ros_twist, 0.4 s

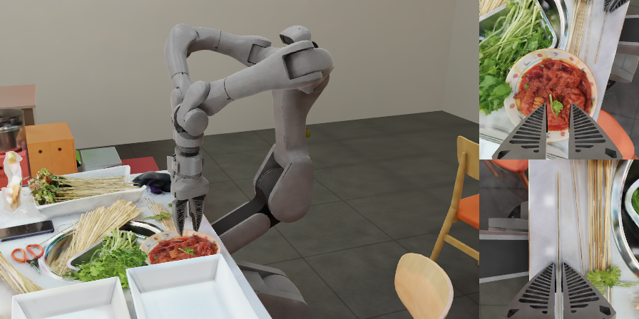R 107 7 16, -1 0 -100, 100 8 -1, 11. L 167 301 111, 3 -8 -100, -95 -30 0, 41. Base. Camera 438 1677 831, -28 -90 -34, -96 30 0

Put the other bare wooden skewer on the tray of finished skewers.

right_twist: {linear: {x: 0.007, y: -0.001, z: -0.005}, angular: {x: 0.00, y: -0.03, z: 0.00}}
right_gripper: {position: 0.001}
left_twist: {linear: {x: 0.000, y: 0.000, z: 0.000}, angular: {x: 0.00, y: 0.00, z: 0.00}}
left_gripper: {position: 0.043}
cmd_vel: {linear: {x: 0.000, y: 0.000}, angular: {z: 0.000}}
